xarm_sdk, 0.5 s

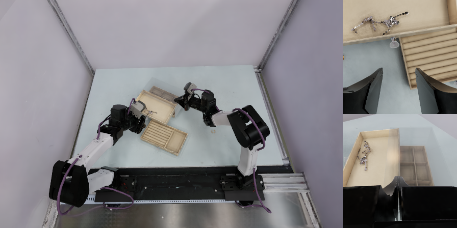R 403 1 147, 49 87 -6, 87 -49 2, 0. L 290 189 110, 63 -47 -62, -61 -79 -3, 52. Camera -177 4 972, 51 2 -86, -1 -100 -3
right.set_servo_cartesian([403.2, 1.0, 147.4, 158.6, -86.4, 82.0])
right.set_gripper_position(0)
left.set_servo_cartesian([289.8, 189.2, 109.5, -177.4, -51.7, -39.6])
left.set_gripper_position(506)

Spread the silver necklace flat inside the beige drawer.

right.set_servo_cartesian([402.5, 3.5, 150.5, 153.8, -86.8, 87.3])
left.set_servo_cartesian([303.8, 184.9, 98.7, -180.6, -58.6, -27.9])
left.set_gripper_position(512)
